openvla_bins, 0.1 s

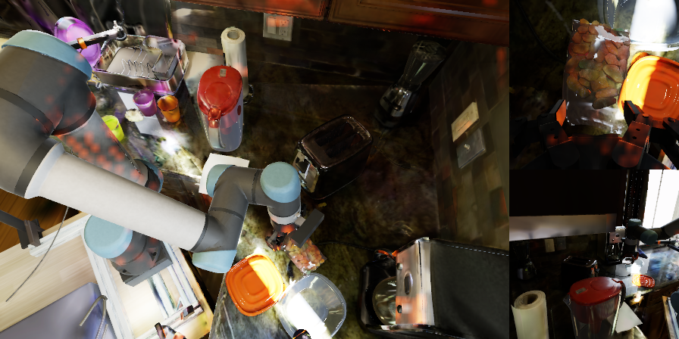R 91 180 821, 14 56 82, -65 67 -34, 67. Camera 962, 0 -48 -88

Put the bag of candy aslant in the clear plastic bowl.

131 143 112 138 122 134 162
